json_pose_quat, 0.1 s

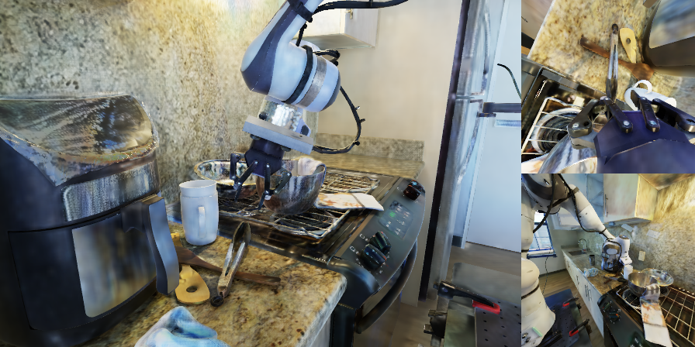R 600 -6 97, 23 26 -94, 82 46 33, 46. Camera 220 542 335, 52 -82 -25, -84 -54 0
{"arm": {"position": [0.600, -0.006, 0.097], "rotation": [0.036, 0.491, 0.853, 0.175], "gripper": 0.046}}

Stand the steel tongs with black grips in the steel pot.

{"arm": {"position": [0.604, 0.009, 0.067], "rotation": [-0.020, 0.521, 0.844, 0.130]}}
